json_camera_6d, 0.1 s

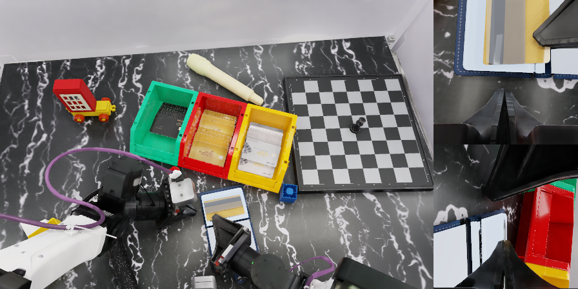R -3 168 710, -78 -38 50, -9 -72 -69, 0. L -55 150 737, 86 7 50, 22 84 -49, 0. Camera 753, -1 -41 -91
{"right": {"position": [-0.003, 0.168, 0.710], "rotation": [-0.625, 0.582, -0.521, -0.092, -0.717, -0.691], "gripper": 0.000}, "left": {"position": [-0.055, 0.150, 0.737], "rotation": [0.458, -0.537, -0.708, 0.220, 0.841, -0.495], "gripper": 0.000}}

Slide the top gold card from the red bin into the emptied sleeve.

{"right": {"position": [-0.002, 0.171, 0.710], "rotation": [-0.628, 0.581, -0.518, -0.094, -0.717, -0.691], "gripper": 0.000}, "left": {"position": [-0.046, 0.123, 0.713], "rotation": [0.406, -0.469, -0.784, 0.209, 0.883, -0.420], "gripper": 0.000}}
